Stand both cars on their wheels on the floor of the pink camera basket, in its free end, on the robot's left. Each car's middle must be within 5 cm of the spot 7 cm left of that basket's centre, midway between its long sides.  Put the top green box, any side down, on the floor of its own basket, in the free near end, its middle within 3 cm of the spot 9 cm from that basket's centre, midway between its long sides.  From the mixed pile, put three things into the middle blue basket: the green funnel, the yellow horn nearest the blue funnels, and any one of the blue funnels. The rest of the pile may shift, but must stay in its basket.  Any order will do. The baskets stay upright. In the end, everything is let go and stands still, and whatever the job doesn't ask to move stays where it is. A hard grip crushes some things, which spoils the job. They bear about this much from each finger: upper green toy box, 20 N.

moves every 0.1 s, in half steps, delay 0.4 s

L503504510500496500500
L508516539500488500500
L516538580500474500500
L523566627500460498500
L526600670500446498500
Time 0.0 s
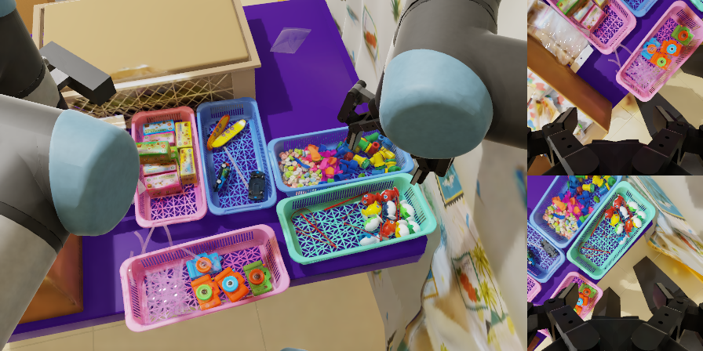C557 R540625336498600499581501441085 L439625326498600500582502443085

L527634700500434498500
L523668714500426498500
L516640667500440498500
L511658660500440498500
L506670650500440498500
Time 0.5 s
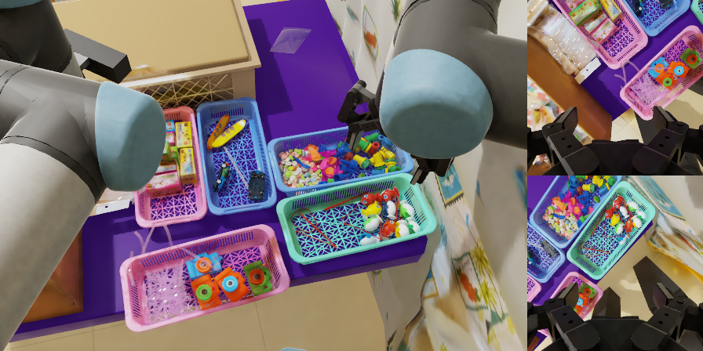C557 R540625336498600499581501441085 L442632340499600500590501456085

L501680641498440498500
L497674624498444498500
L496642592498456498500
L496598560500470500500
L496560534500482500500
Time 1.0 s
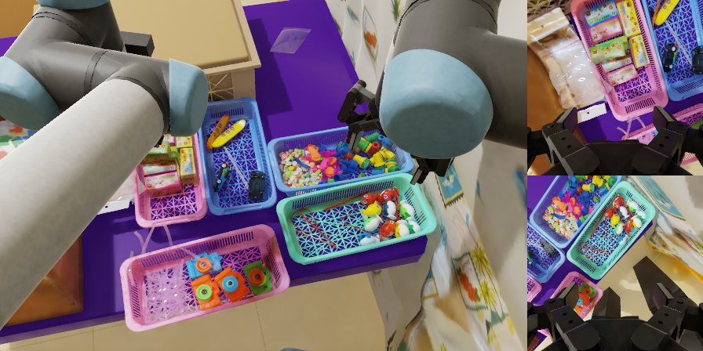C557 R540625336498600499581501441085 L444655367499600501599501488085

L496532516500492500500
L497518506
L498510502
L498506500
L498504500
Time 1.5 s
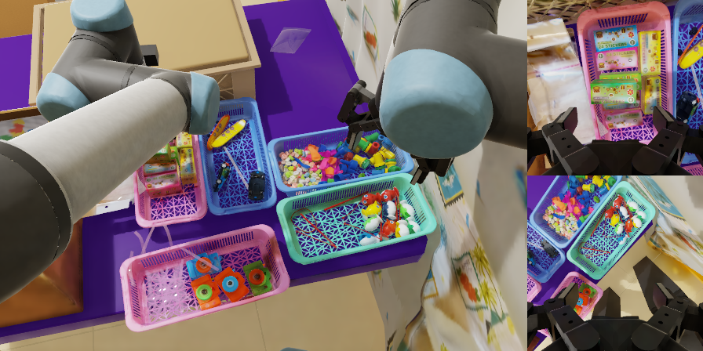C557 R540625336498600499581501441085 L444674381500600500600500509085

hold
hold
hold
hold
hold
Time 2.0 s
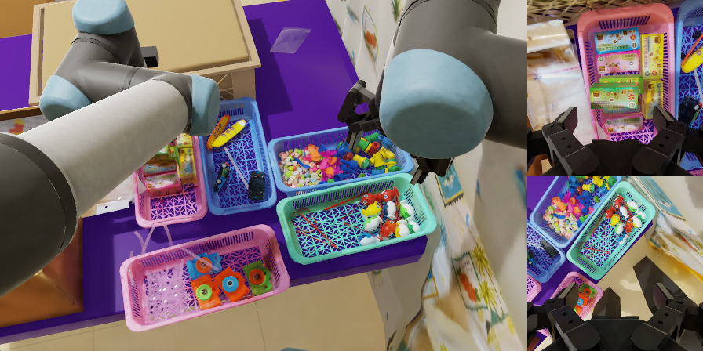C557 R540625336498600499581501441085 L444675381500600500599500510085

L500506502
L500514504
L499522506
L499526508
L499528508
L499528508
L499526508500502500500
L498526504
L498524502
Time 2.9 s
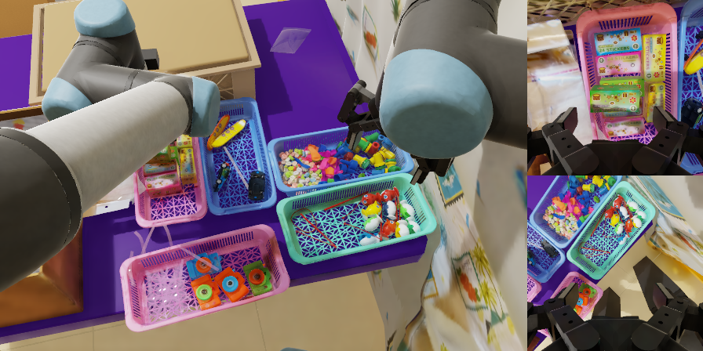C557 R540625336498600499581501441085 L444677382500600500599500510085

L498522500
L500522498
L500520498
L500520498
L500518496
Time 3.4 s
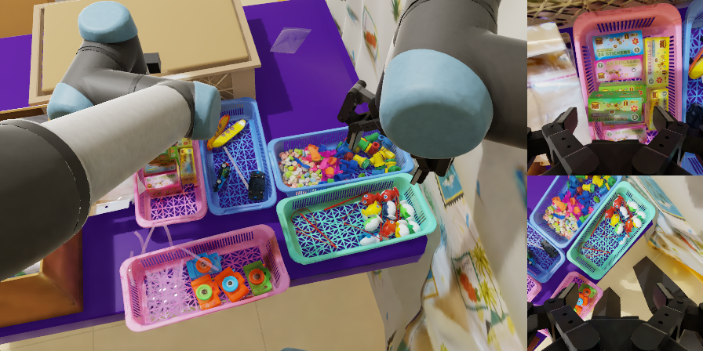C557 R540625336498600499581501441085 L444681383500600500600500509085

L500516496
L500514496
L500514496
L500514496
L500514496
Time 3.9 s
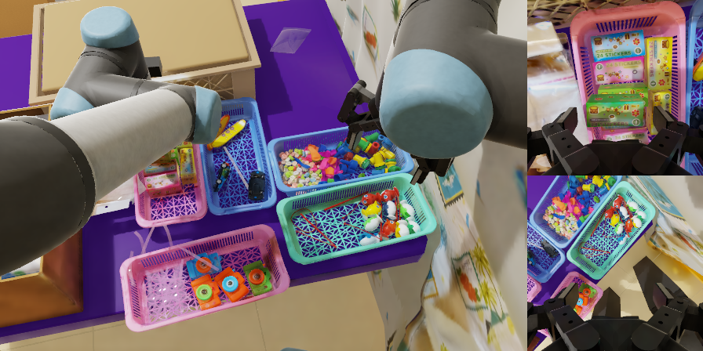C557 R540625336498600499581501441085 L444683384500600501600500509085

L500512496
L500512496
L500512496
L500512496
L500512496
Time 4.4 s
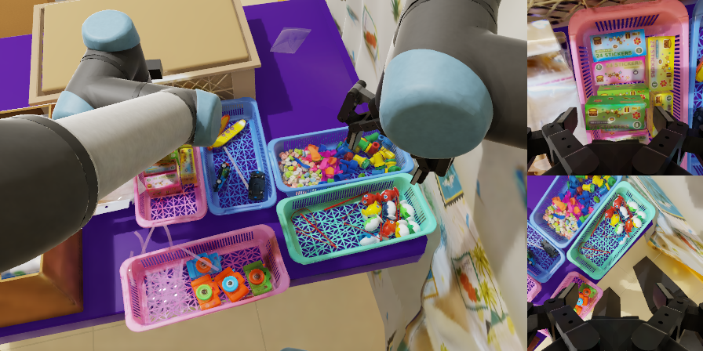C557 R540625336498600499581501441085 L444685384500600501600500509085

L500512496
L500512496
L500510496
L498508496
L500506496
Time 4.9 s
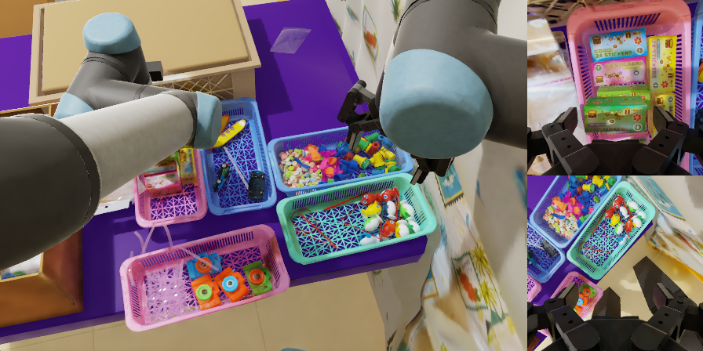C557 R540625336498600499581501441085 L444686384500600501600500509085

L500506496
L500504496
L500504496
hold
hold
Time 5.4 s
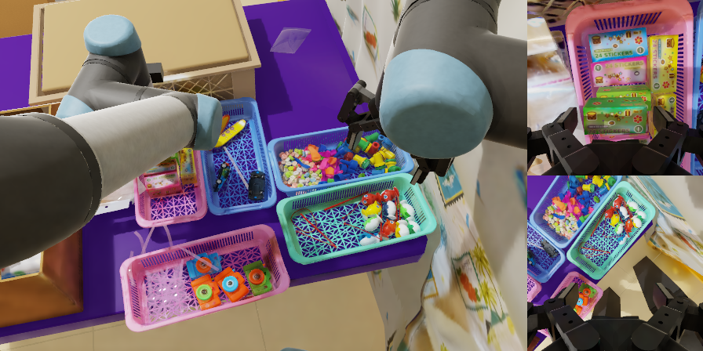C557 R540625336498600499581501441085 L444687384500600500600500509085

hold
hold
hold
L500498502500500500475
L500498502500500500475
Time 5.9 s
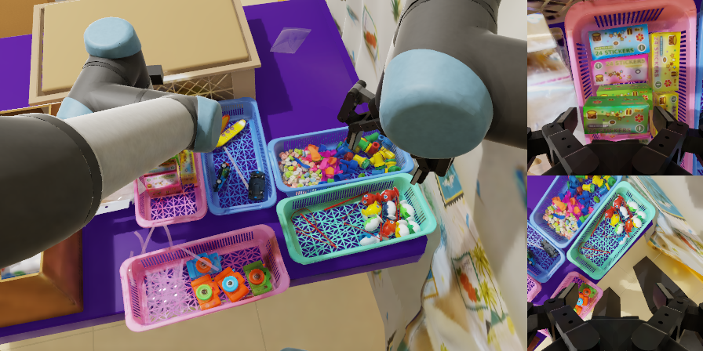C557 R540625336498600499581501441085 L443687383500600500600500509085

L500498502500500500475
hold
L500498502500500500485
L500494502
L498492500
L498492502
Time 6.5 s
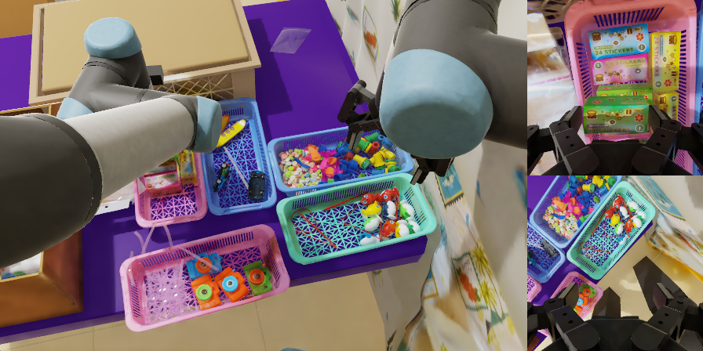C557 R540625336498600499581501441085 L443687383500600500600500509068

L498492502
L498492502
L498492502
L498494502
L498494502
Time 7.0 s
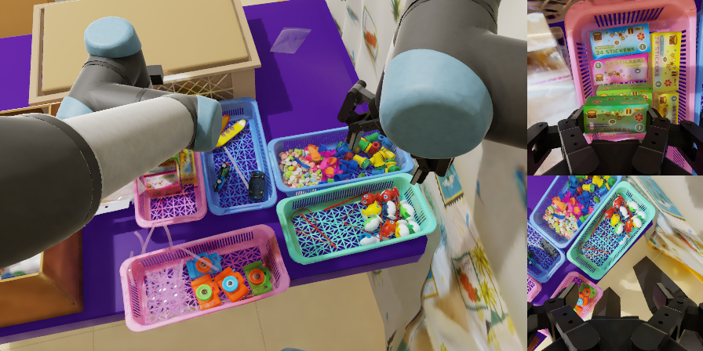C557 R540625336498600499581501441085 L443687383500600500600500509060

L498496502
L500496502
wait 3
L505476488
L510450479
L510452479
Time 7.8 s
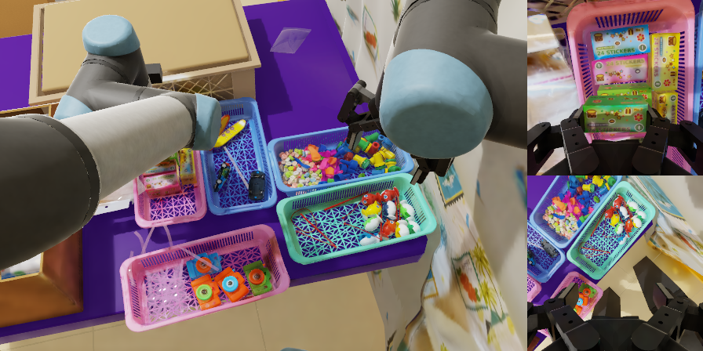C557 R540625336498600499581501441085 L443686383500600500600500509060

L508464481
L506480485
L503494488
L503500492
L503504494
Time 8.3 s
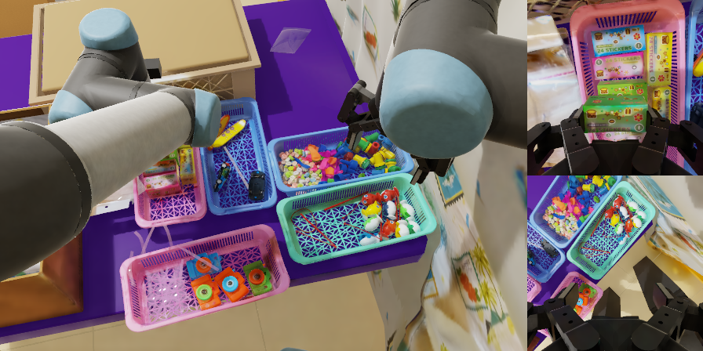C557 R540625336498600499581501441085 L444682382500600501600500509060

L503504494
L502504496
L500502498
hold
hold
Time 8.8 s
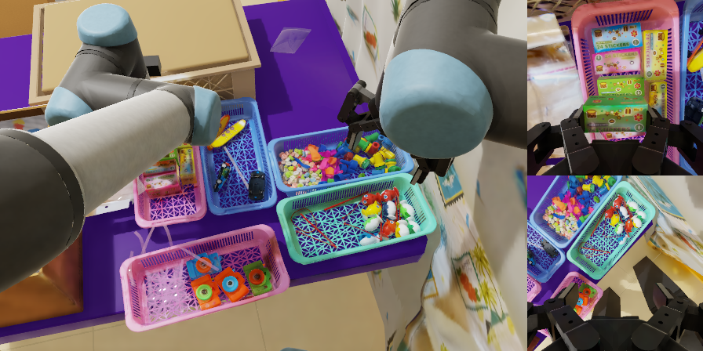C557 R540625336498600499581501441085 L444680381500600500600500509060

hold
L515500473500496500500
L548504413500490500500
L572508351500482500500
L574512335500480500500
L557510365500484500500
L536508409500488500500
L519504452502494500500
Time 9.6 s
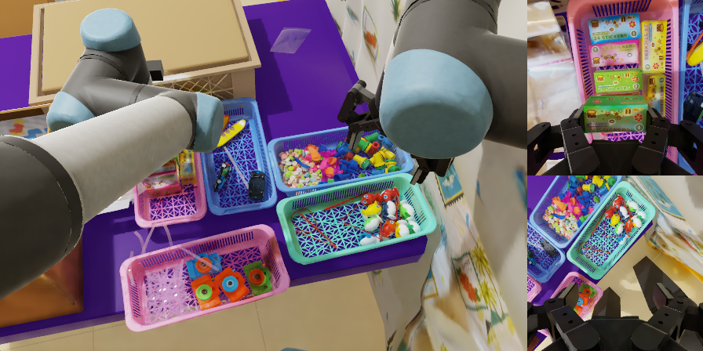C557 R540625336498600499581501441085 L447680376500600500599500511060

L509502477
L505500490
hold
hold
hold
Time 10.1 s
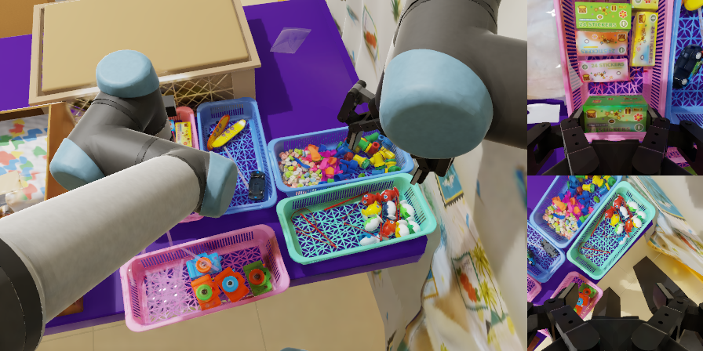C557 R540625336498600499581501441085 L454682358500600499598500518060

hold
hold
hold
L500508502
L500516502
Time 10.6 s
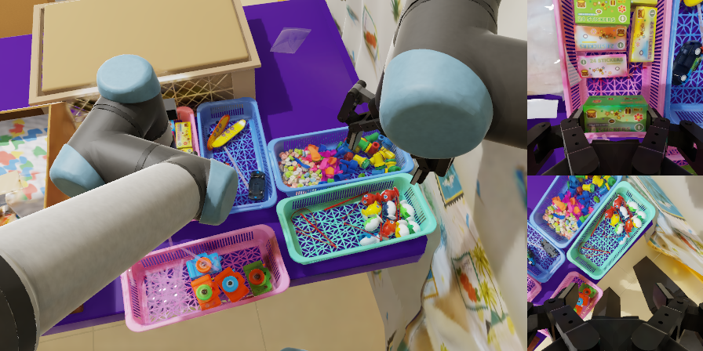C557 R540625336498600499581501441085 L455681357500600500598500519060

L500524502
L498530500
L498534500
L498534498
L498532498
L498530498
L498528498
L498526498
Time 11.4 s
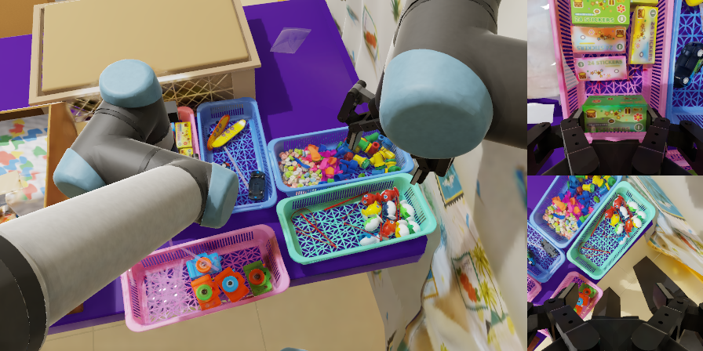C557 R540625336498600499581501441085 L455684358500600501598500518060

L498524498
L498522498
L498520498
L496518496
L496516496
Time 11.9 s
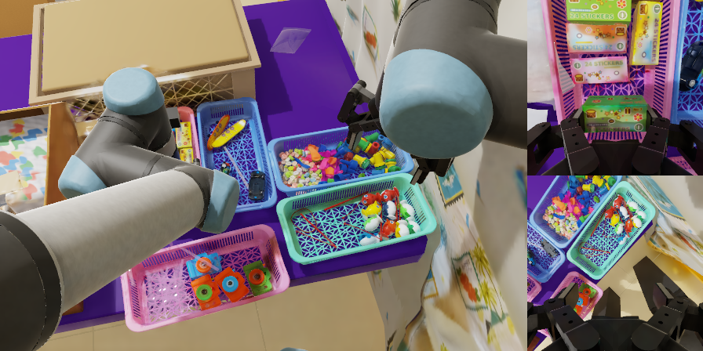C557 R540625336498600499581501441085 L455688358500600501598500518060

L496516496
L498516498
L498514498
L498514498
L498514498
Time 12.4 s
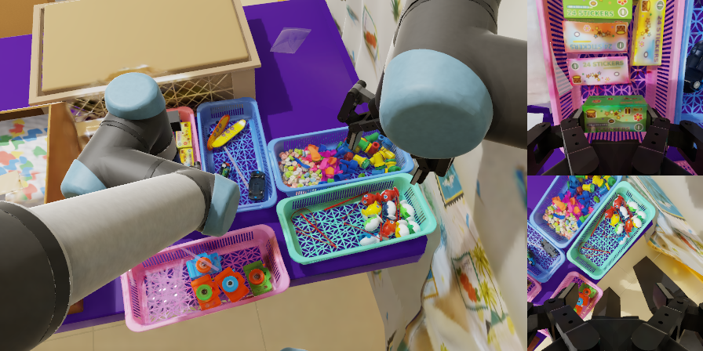C557 R540625336498600499581501441085 L455690358500600501598500518060

L498514498
L498514498
L498514498
L496514496
L496514496
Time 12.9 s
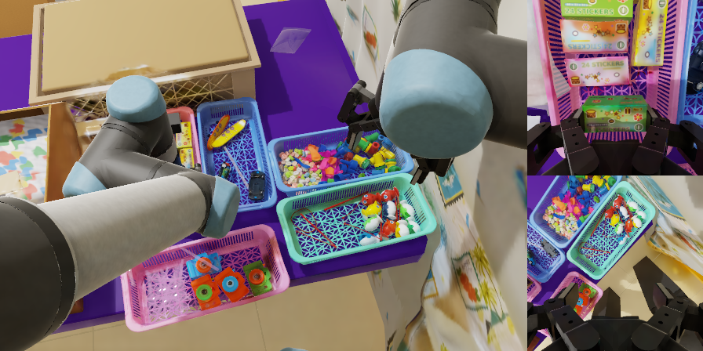C557 R540625336498600499581501441085 L455691358500600501598500518060

L496512496
L498510498
L498508498
L498508498
L498506498
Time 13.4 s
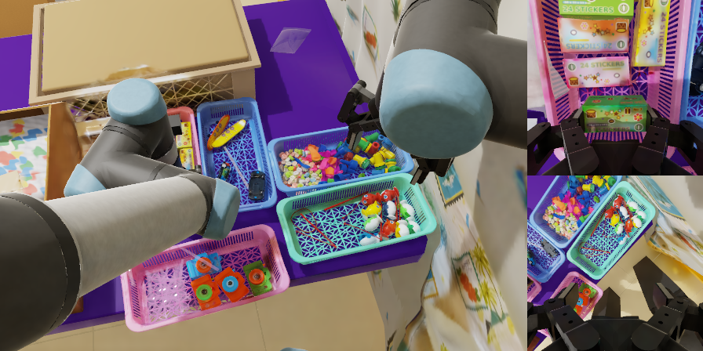C557 R540625336498600499581501441085 L455693358500600501598500518060

L498506498
L498504498
L498504498
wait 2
L498500500498500500509
L500500500500500500509
